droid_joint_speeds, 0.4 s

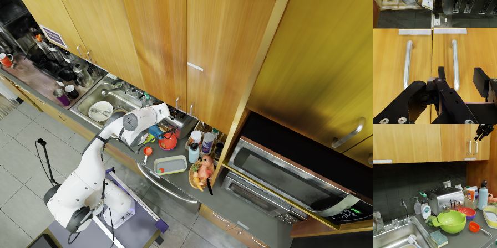R joints 6 -39 -7 -126 2 136 -10, 510 -20 611, 75 8 -66, -11 99 0, 42. Camera 65 -488 1566, 38 32 -87, 63 -77 0

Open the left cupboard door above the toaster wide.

[0.00, 0.00, 0.00, 0.00, 0.01, -0.01, -0.02, 0.52]
